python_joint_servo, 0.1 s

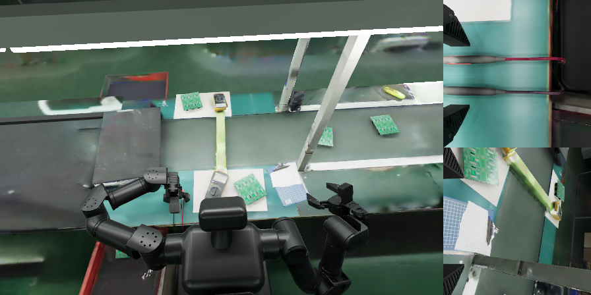R joints 25 -20 -76 -154 -1 75 96, 267 -439 231, 75 34 -56, 39 -92 -3, 108. L joints -78 65 -92 -121 -27 -29 -77, 333 220 18, 11 0 -99, -1 100 0, 80. Camera -199 1 1319, 55 -2 -83, -6 -100 -1
right.servo_j([0.433, -0.344, -1.319, -2.682, -0.015, 1.301, 1.679])
right.gripper.move(0.108)
left.servo_j([-1.360, 1.137, -1.610, -2.109, -0.471, -0.506, -1.351])
left.gripper.move(0.080)

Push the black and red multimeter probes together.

left.servo_j([-1.355, 1.135, -1.613, -2.105, -0.475, -0.506, -1.345])
